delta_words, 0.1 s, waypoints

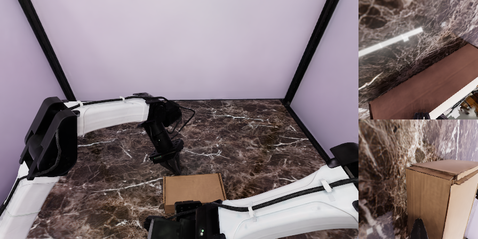R 8 547 233, -14 72 68, -4 -69 72, 0. L -12 520 348, 42 80 -42, 86 -50 -9, 0. Camera 580, -1 65 76, 100 1 0

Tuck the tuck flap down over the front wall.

R right 2 down 5 away 3 tipaway 0 open 1 L right 1 down 12 away 1 tipaway 1 tipleft 1
